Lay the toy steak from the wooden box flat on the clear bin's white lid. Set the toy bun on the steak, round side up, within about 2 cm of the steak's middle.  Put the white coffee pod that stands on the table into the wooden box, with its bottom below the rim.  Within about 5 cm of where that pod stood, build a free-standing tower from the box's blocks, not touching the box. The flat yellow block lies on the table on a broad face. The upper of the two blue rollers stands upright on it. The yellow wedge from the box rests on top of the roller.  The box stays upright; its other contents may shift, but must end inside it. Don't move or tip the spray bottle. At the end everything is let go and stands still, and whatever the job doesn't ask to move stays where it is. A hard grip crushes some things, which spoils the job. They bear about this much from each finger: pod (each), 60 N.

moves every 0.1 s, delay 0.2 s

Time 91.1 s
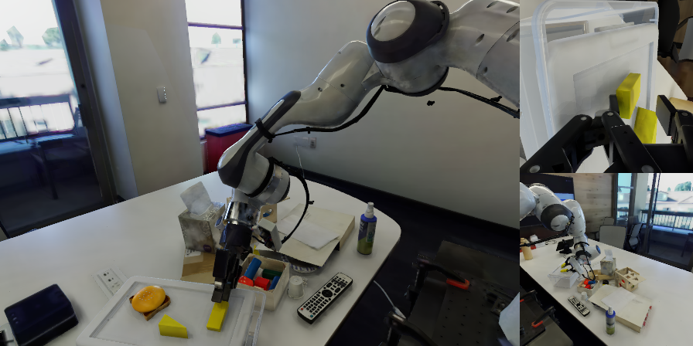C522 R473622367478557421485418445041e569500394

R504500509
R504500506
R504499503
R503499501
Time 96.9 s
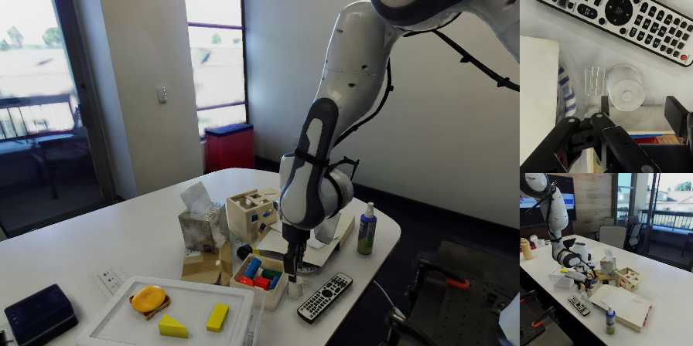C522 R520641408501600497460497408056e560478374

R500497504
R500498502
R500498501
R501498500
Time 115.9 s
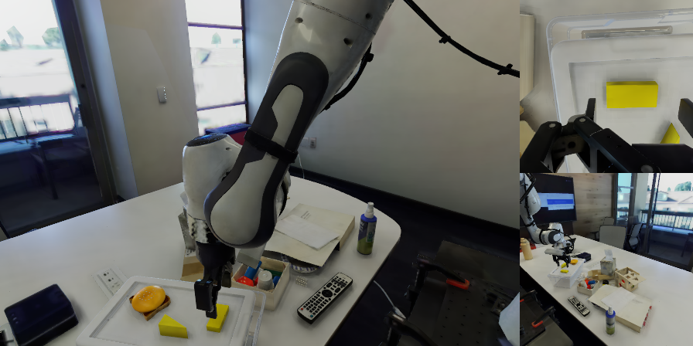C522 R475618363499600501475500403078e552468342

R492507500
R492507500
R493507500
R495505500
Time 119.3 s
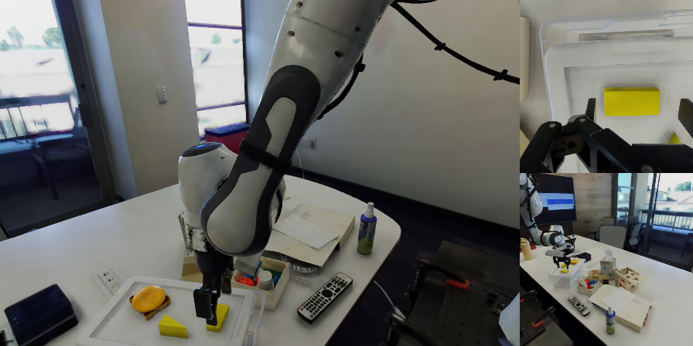C522 R475623363502600500475500403078e550472343

R490516502
R489514502500498502500
R488513502500498502500
R488513503500498502500
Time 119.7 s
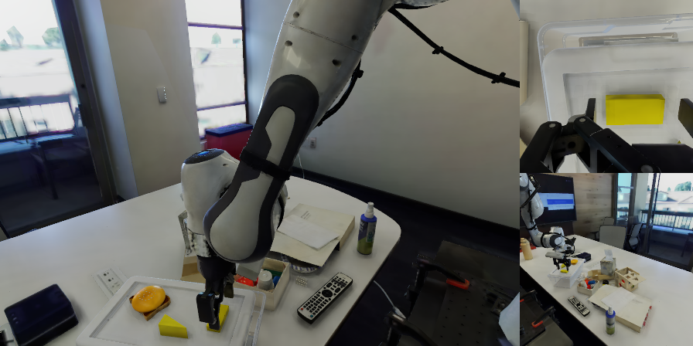C522 R476625363503600500475500403078e549473344

R488513503500498502500
R488513502500498502500
R488513502500498503500
R488512502500498503500
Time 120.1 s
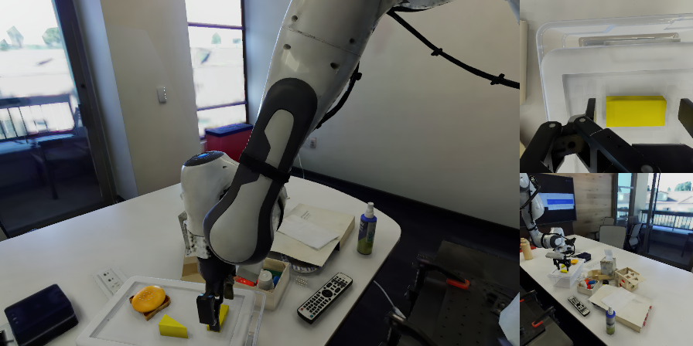C522 R476626363503600500475500403078e548474344

R489511502
R489511502
R489510502
R489510502
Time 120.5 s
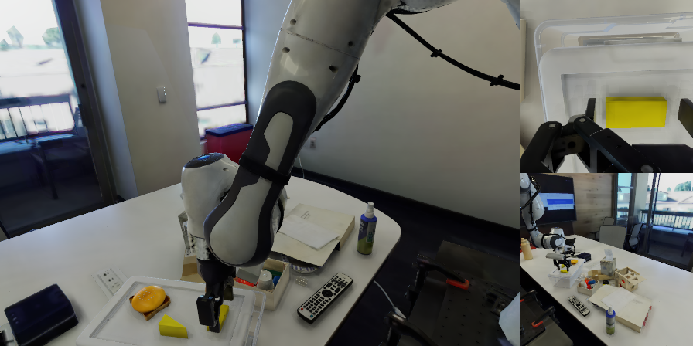C522 R476627363502600500476500403078e548474344

R491509502500499502460
R493507502500500501460
R496504501500500500460
R498501500500500500460
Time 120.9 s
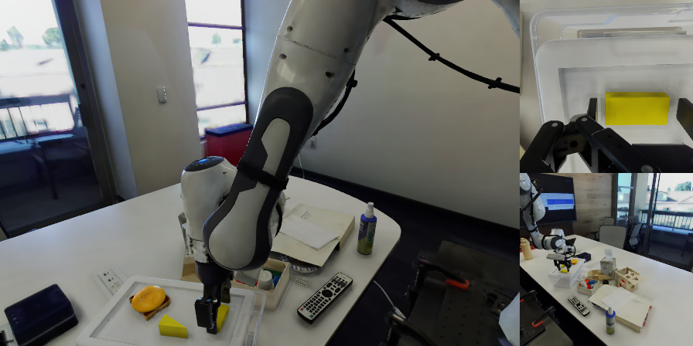C522 R474629363501600500477500403071e547476345

R500499499500500500460
R502499499500500500460
R502499499500500500460
R502499499
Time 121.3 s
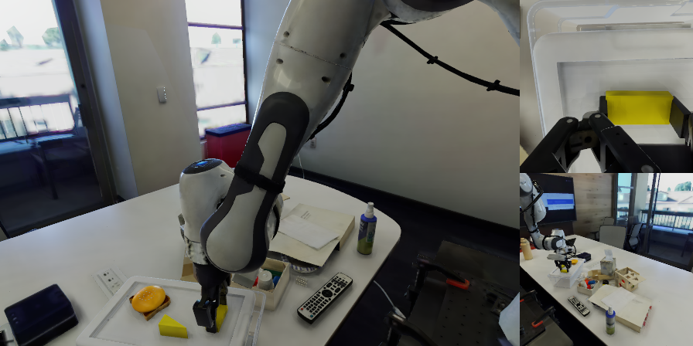C522 R472630364500600500477500403058e546477345

R502499499
R502499499
R502499499
R502499499
R502499499
R502499499
R502499499
R502499499
R502499499
R502499499
R502499499
R502499499
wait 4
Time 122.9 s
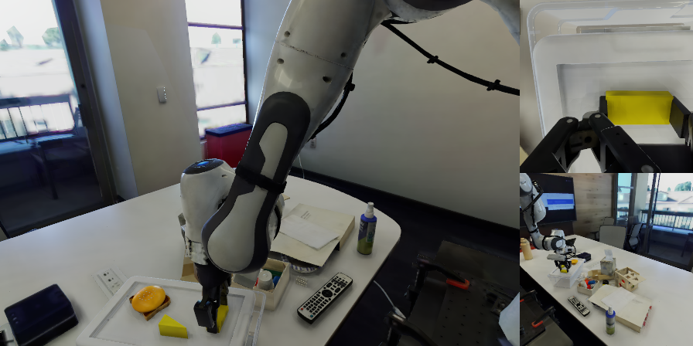C522 R473630363500600500477500403058e546477345

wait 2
R502492500
R504486499
R514469505500501500490
R522453511500503500490
R531455521500503499490
R539463529500504499490
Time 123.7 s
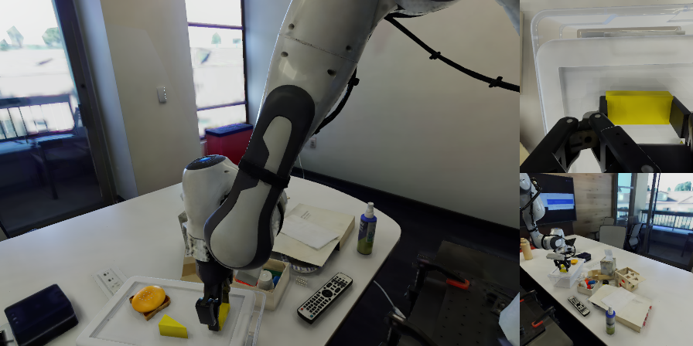C522 R474627363500600500477500403058e548474345

R541474533500504499490
R543485534499504499490
R541491534499504499490
R537494533500504500490
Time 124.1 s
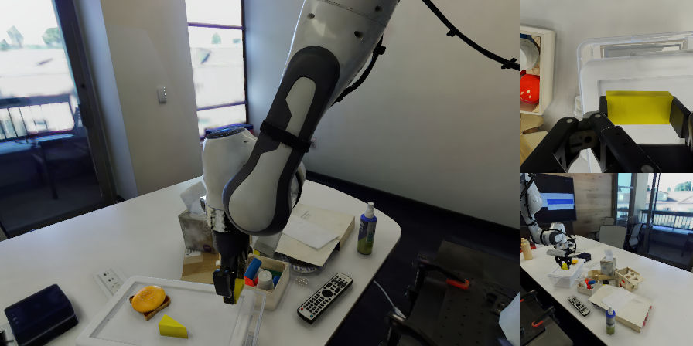C522 R484617371500600500473500404058e556465346

R534499534500504501490
R533503534500504501490
R532505533500504501490
R530512532500504501490
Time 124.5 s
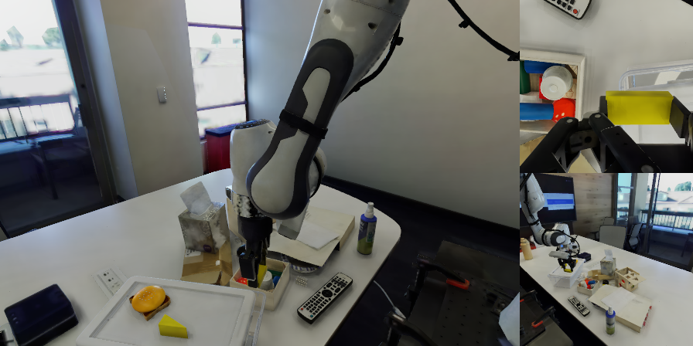C522 R494616379501600500470500405058e561462349

R527518531501504501490
R524523529501504501490
R520532527501504501490
R517540525500504501490
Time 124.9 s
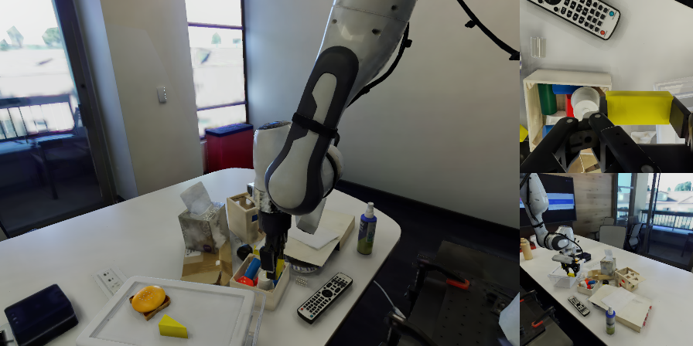C522 R506619389501600500465500406058e563462354

R514544524500503501490
R512548522500503501490
R509550521500503501490
R505549521500504502490
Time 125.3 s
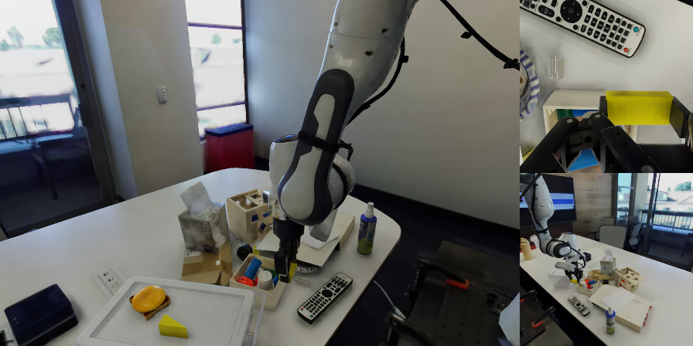C522 R514628395501600500462501408058e561467360

R501549520500503502490
R498546518499503502490
R496542515
R494537513
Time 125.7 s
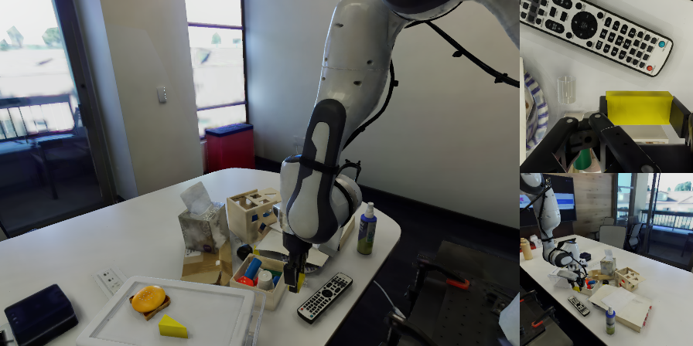C522 R520640398502600500459501409058e557476367

R493532512
R492523510
R491520509
R490517508
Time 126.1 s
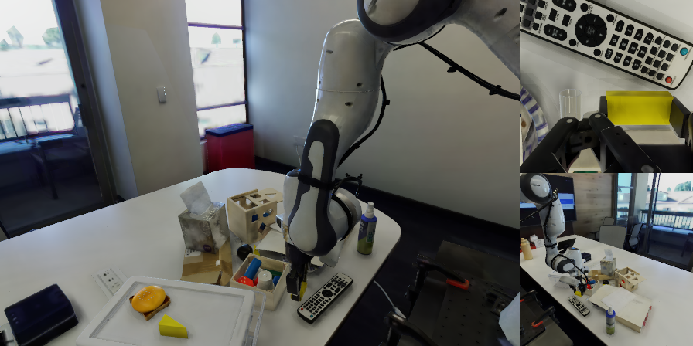C522 R522649400502600500458500409058e555483372

R490514507
R491515506
R491516506
R492515506
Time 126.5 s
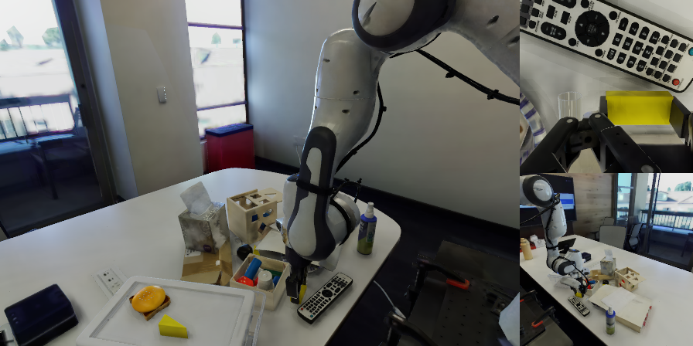C522 R521652401502600500458500409058e554486373

R492515506
R492514506
R492513506
R492513506
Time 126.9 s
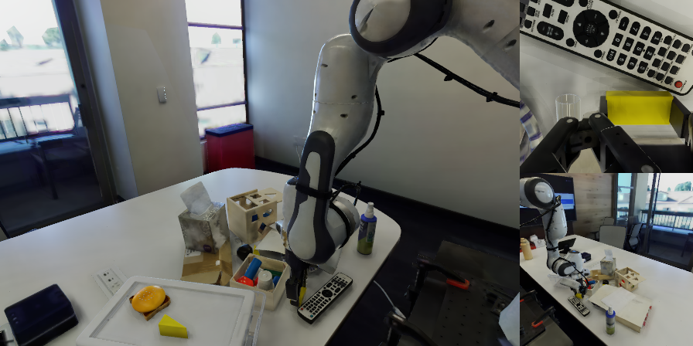C522 R521654401502600500458500409058e553487373

R492512506
R492511506
R492510506
R492509506
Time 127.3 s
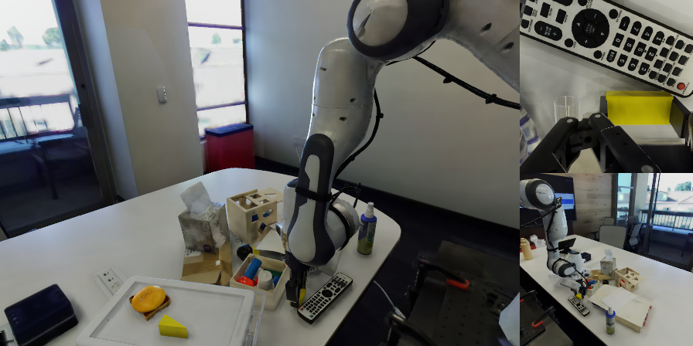C522 R521655401502600500458501409058e553489374

R492508506
R494508505
R496506504500501501514
R498504502500501500512
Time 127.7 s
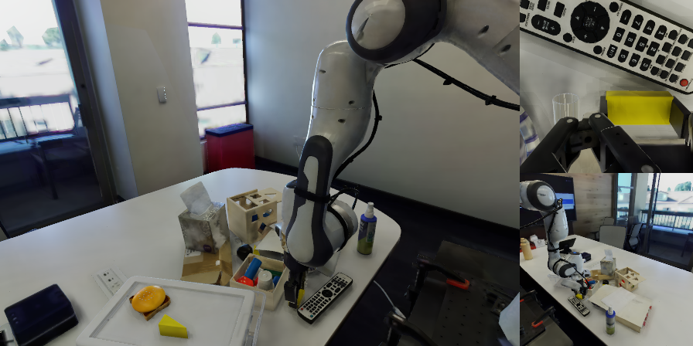C522 R520656402501600500457500410058e553490375

R499501500500500500512
R499499499500500500506
R500498499
R501498499
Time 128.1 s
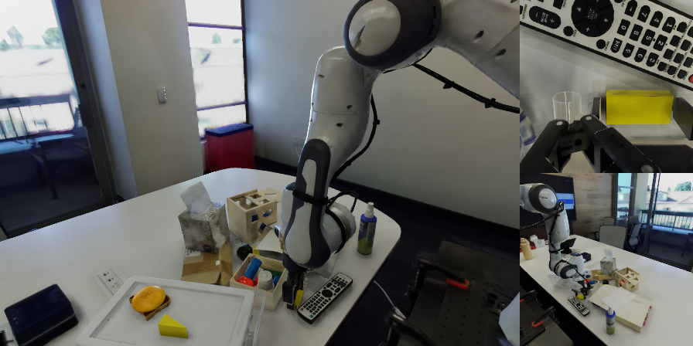C522 R519658403500600499457499410070e553492376

R501498499
R501498499
R501498499
R501498499
R501498499
R501498499
R501498499
R501498499
R501498499
R501498499
R501498499
R501498500
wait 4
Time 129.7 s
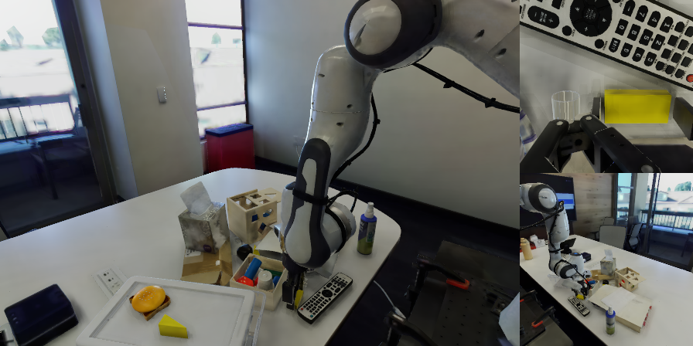C522 R519658402500600499457499410070e553491376

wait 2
R502493498
R505486497
R505467497
R504450499500502500500
R501451501495509499493
R501457501491515499493
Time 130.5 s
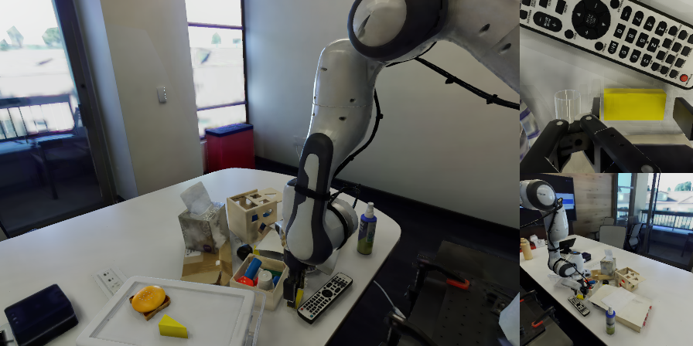C522 R520653402499600500457500410070e554488375

R499467503487520499495
R497475505485522500500
R494479507484523500493
R489481509484524501493
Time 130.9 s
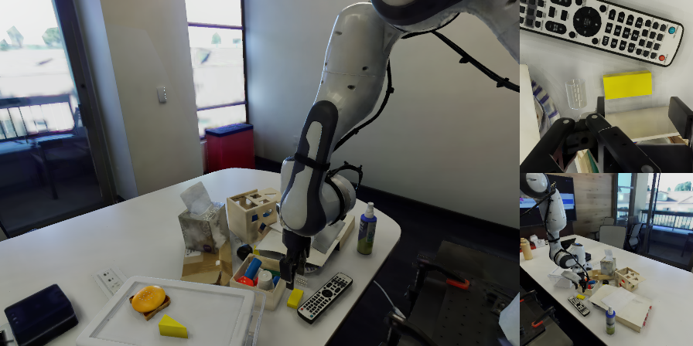C522 R519641403500600493445494417063e561477374

R484482511485524501494
R481484511485524501500
R479487513484524501492
R477489514484524502492
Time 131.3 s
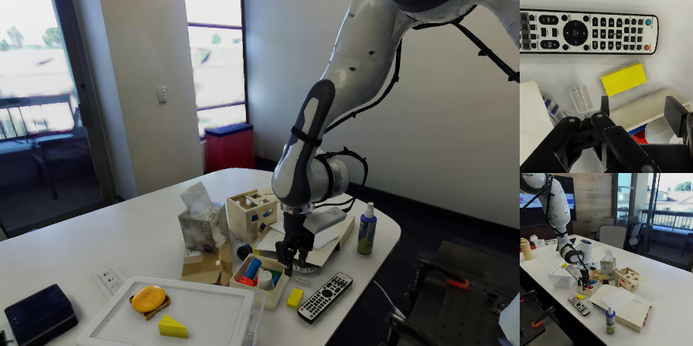C522 R519635406497598480427485433056e567474377

R477493515484524502494
R477498515484524502500
R476503515484524502500
R475507516484525502500
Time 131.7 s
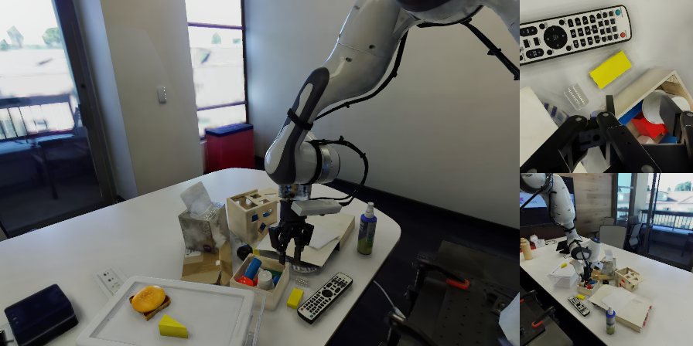C522 R515630410491595469414477455047e571474380

R474510517483525503500
R473511518483525503500
R473512520483524503494
R472512521484524503494
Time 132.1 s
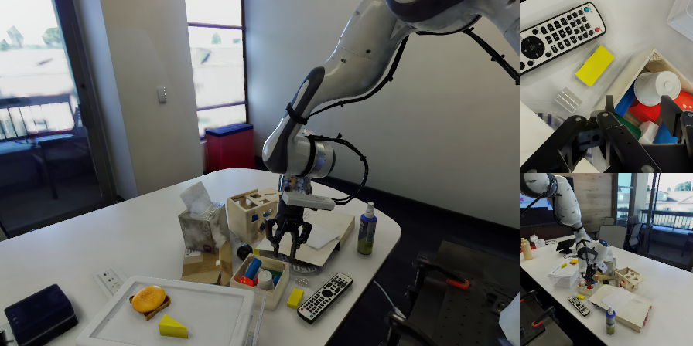C522 R511630414482590460406473480048e572478385

R471513522484525503495
R470513522484525503500
R472512521484523503500
R474511519485521503500
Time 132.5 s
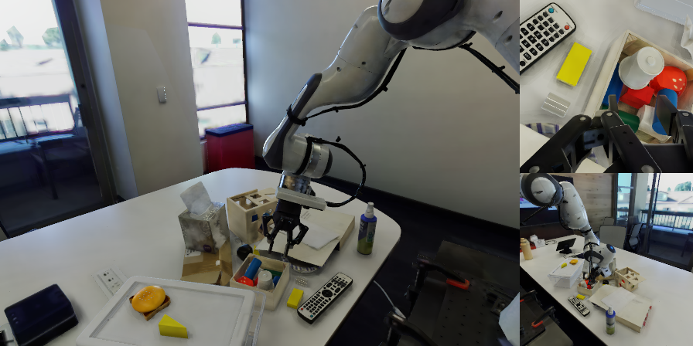C522 R507631419472584454404472507042e574484390

R476510517487518503500
R480508513490513504500
R482507511492511504500
R483506510492510504500
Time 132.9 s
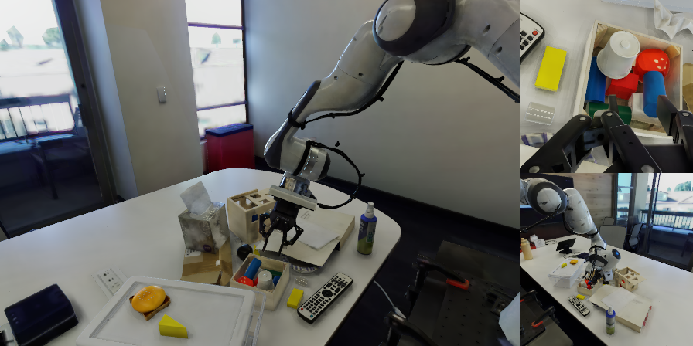C522 R503633423463579451408474528042e574490394

R483505510492511503500
R484505510492510503500
R486505509493509503500
R487505508494507504500
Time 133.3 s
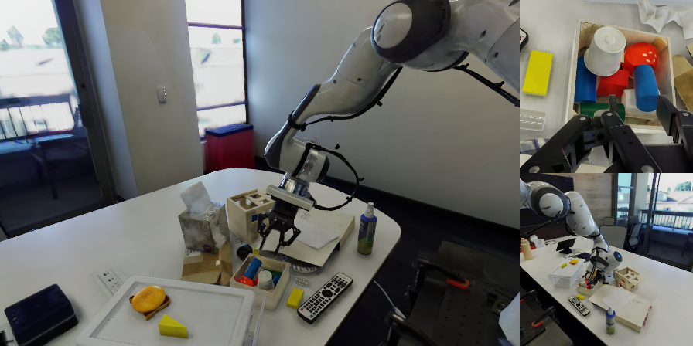C522 R500634425458577451411475537042e575493395

R488504507494506504500
R489503506495505504500
R490503506495504503500
R490503505496504503500
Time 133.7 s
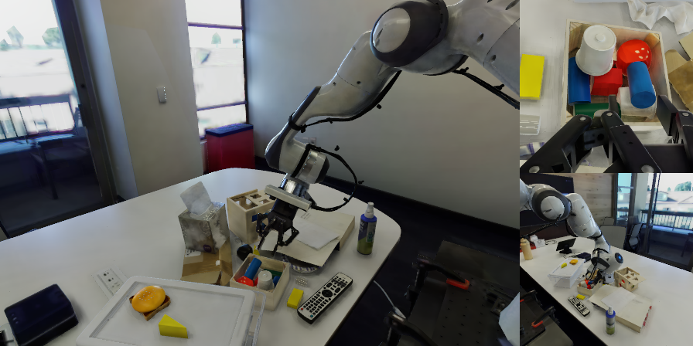C522 R499635426456575451413476542042e575495396

R490503505496503503500
R491503504496503504500
R493503504497502503500
R496503503498502502500
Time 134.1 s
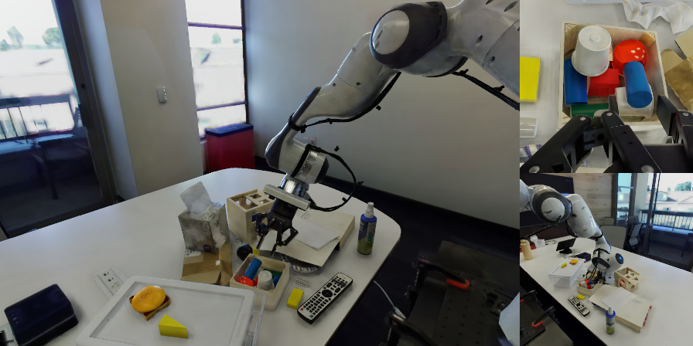C522 R498635427455574451413476544042e575496396

R498502502
hold
R499499499
R499498499
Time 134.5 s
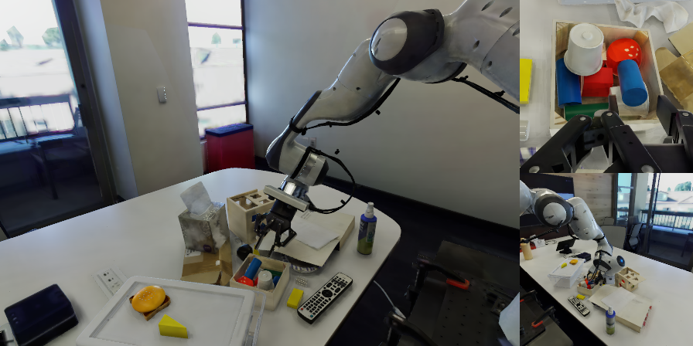C522 R497636428451572450415475547042e576499398

R500498499
R501499499
R502499499
R502499499
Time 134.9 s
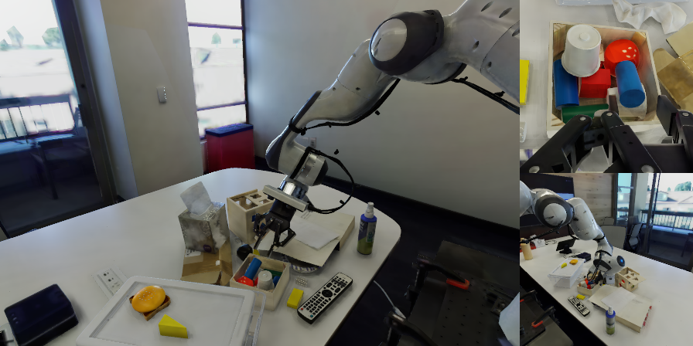C522 R496636428451572450415475547042e576499398

R502499499
R502499499
R502499499
R502499499
R502499499
R502499499
R502499499
R502499499
R502499499
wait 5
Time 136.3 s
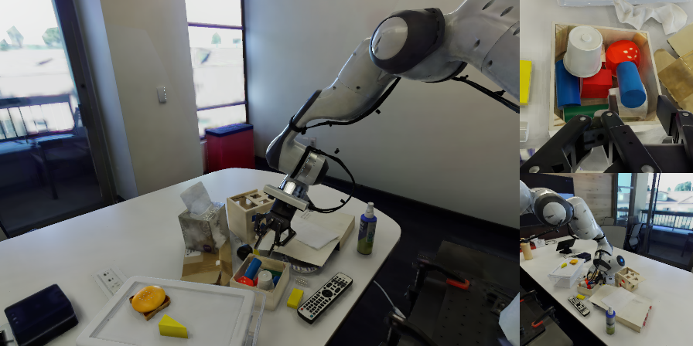C522 R496636428452572450415475547042e576498398

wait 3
R498502500500499500500
R496504500499499500500
R494505499498498499500
R493506500497498499500
R492509499497498499500
R492512499
R492515498
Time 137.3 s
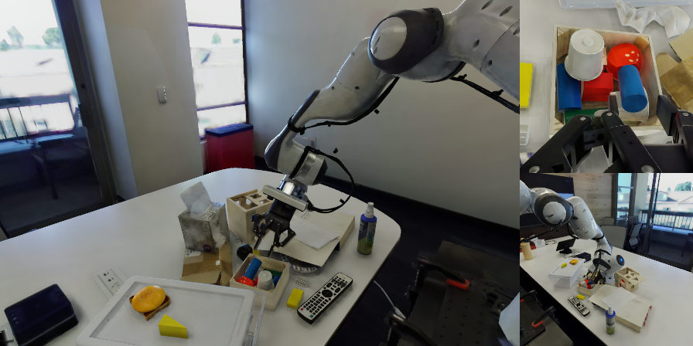C522 R496635426453572449414476546042e575498397

R491516498
R491517498
R490517498
R490516499
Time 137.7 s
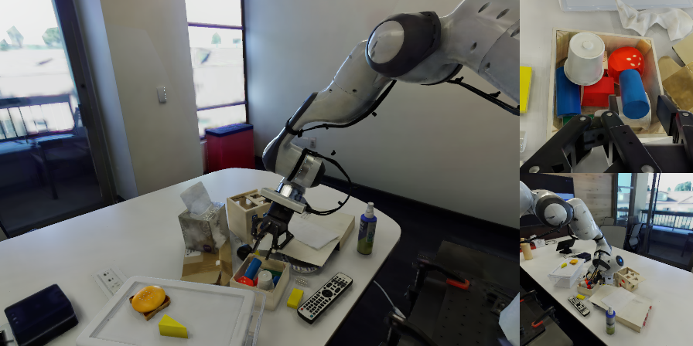C522 R495637425453571448414477545042e574500397

R490516500
R490514502
R490514503
R490514503
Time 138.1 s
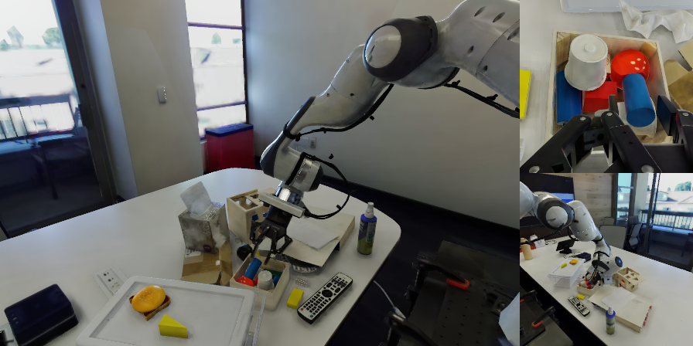C522 R494639422454571447413477544042e572501397

R490513504
R490512504
R491511504
R491511505
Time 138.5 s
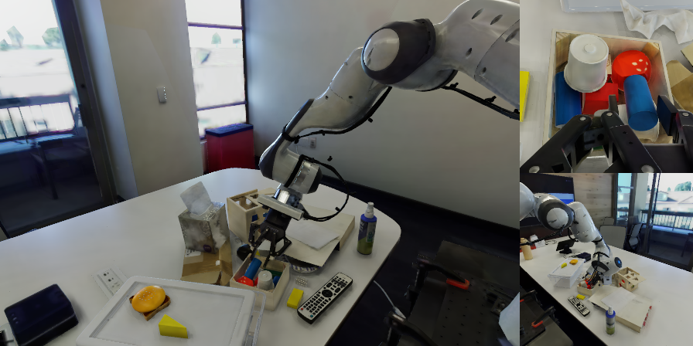C522 R493641422455571446413477544042e572502397

R492510505
R492509505
R492509506
R492509506
R492508504
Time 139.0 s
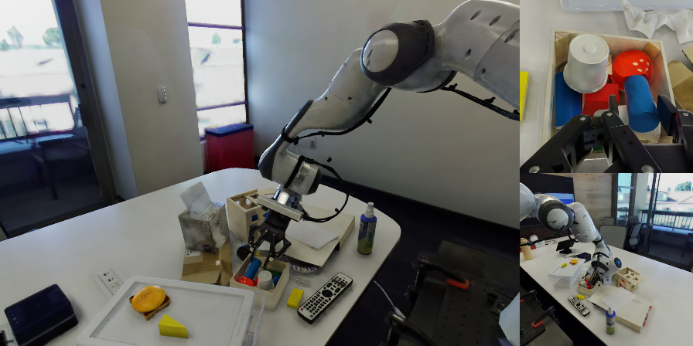C522 R493641421455571446413478544042e571503397

R495506503
R497503501
hold
hold
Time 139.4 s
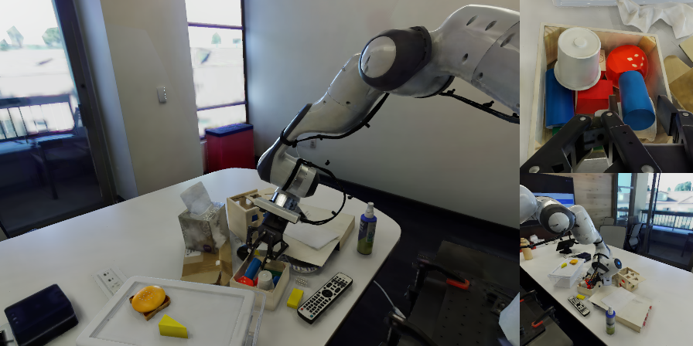C522 R491643422454571447414478545042e571506397

R502498500
R503498500
R503498499
R502498499
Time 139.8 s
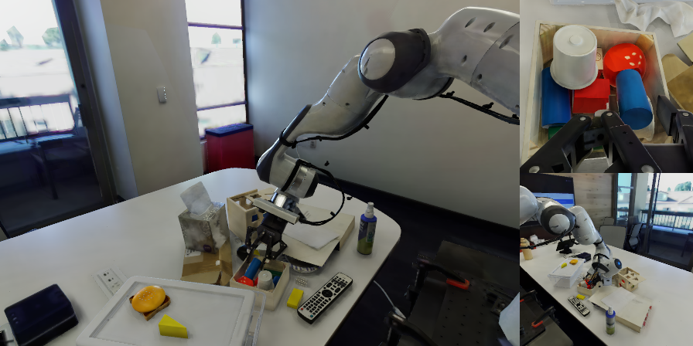C522 R490644423453571447414477546042e571507398

R502498499
R502498499
R502498499
R501498499
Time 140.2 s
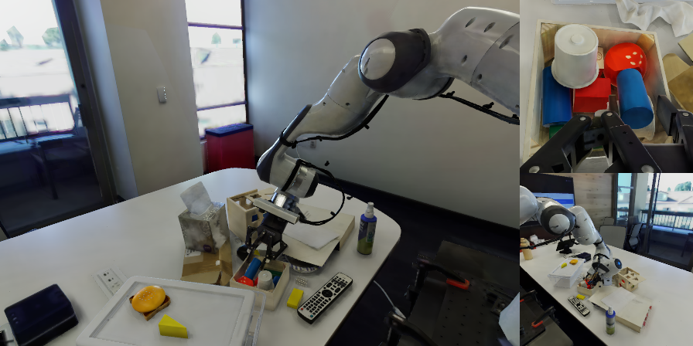C522 R490644423454571447414477545042e571506398

R501499498
R501499498
R501499498
R501499498
R502499498
R501499499
R501498499
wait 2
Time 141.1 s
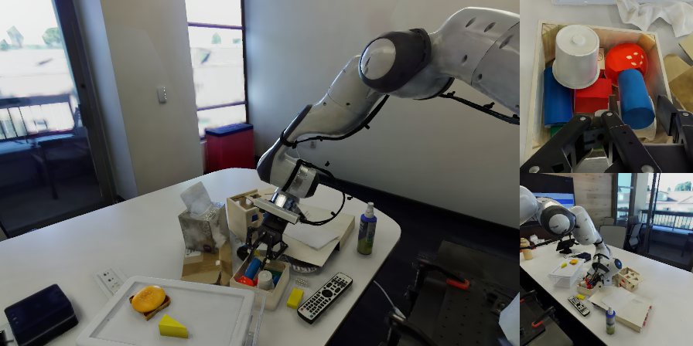C522 R490644423454571447414478545042e571506398

hold
hold
hold
hold
hold
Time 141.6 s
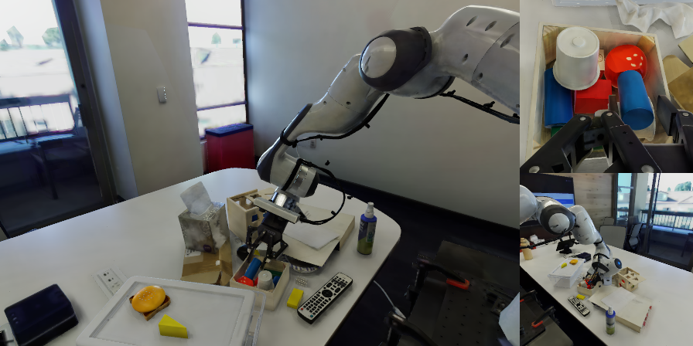C522 R490643422454571447414478545042e571506398

R500501501500500500460
R500501501500500500460
R500501501500500500461
R500501501500500500471
R500501501500500500472
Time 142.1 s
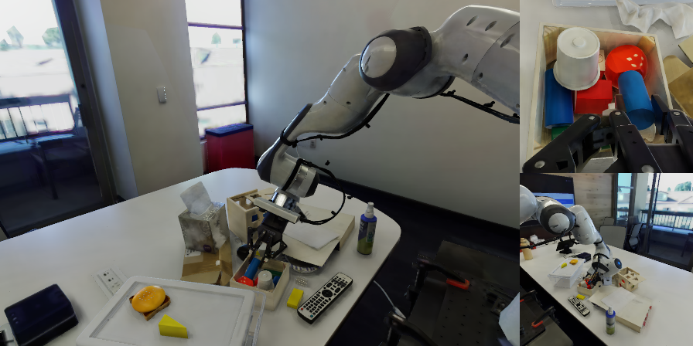C522 R491643422454571447414478545029e571506398

R500501501500500500472
R500501501500500500472
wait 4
R504494499
R508488498
R517466497
R525446497
R532429495
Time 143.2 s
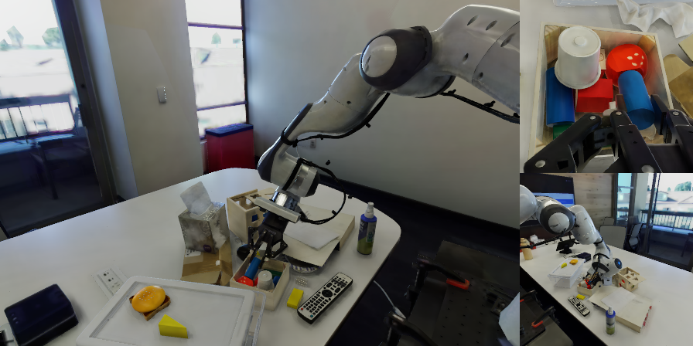C522 R491643423454571447414478546028e572504397

R537420492
R536437485506499496490
R533458478512499492490
R527480472518498488490
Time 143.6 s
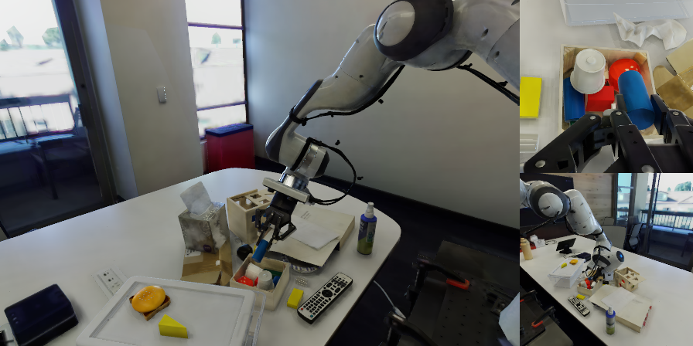C522 R497629424454571447414478546028e576492396

R523495470522498485490
R521504470524497483490
R520506472525498483490
R520506475525498483490
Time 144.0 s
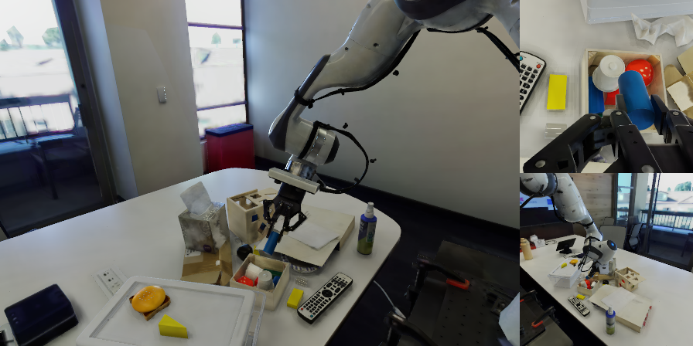C522 R505620420462583459411480542028e577476385

R521505477525498484490
R520504480525498484490
R518504482525498485490
R517505483525498485490
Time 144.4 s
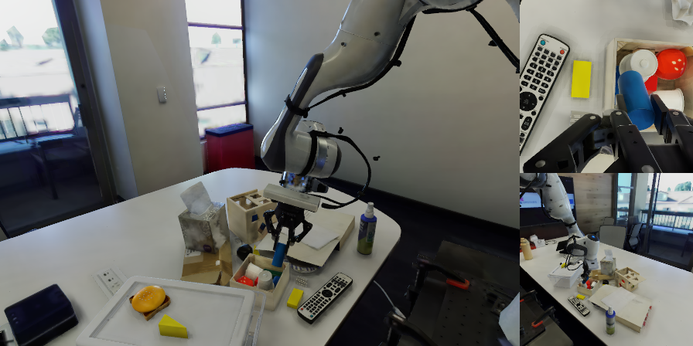C522 R510624412478595480408486536028e569469373

R515506482525498486490
R514511483525498486490
R511515485524498487490
R507515492519498490490
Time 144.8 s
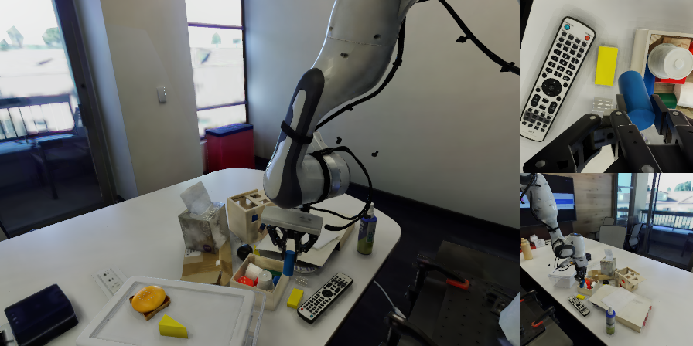C522 R516627407495600502405494532028e559468358

R503517499515497493490
R501517506511497496490
R501516510509498497490
R499514510507498498490
